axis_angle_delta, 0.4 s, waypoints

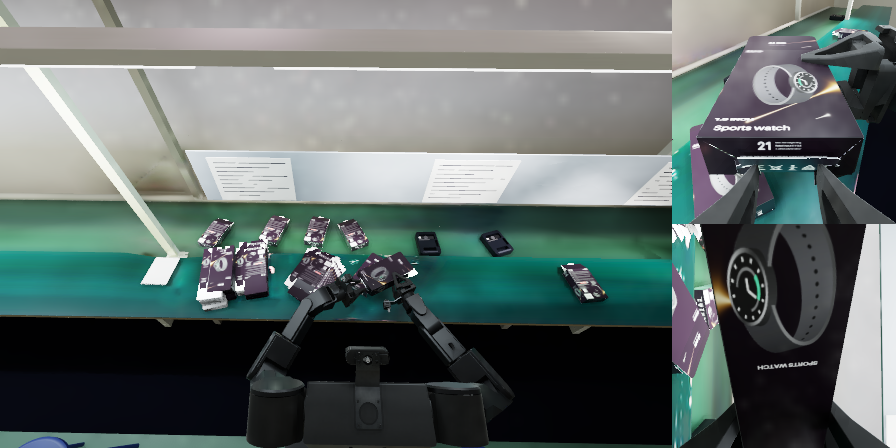R 504 -165 185, 90 44 -1, 1 0 100, 41. L 465 -29 185, 45 -85 -26, -88 -47 1, 38. Camera -100 66 1247, 64 0 -77, 1 -100 0

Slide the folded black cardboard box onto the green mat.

right position: 0.0 0.0 0.0; rotation: 0.20 -0.30 0.94 0.1; gripper: 3.9
left position: 0.5 -0.3 0.1; rotation: 0.46 0.64 0.61 0.6; gripper: 3.8
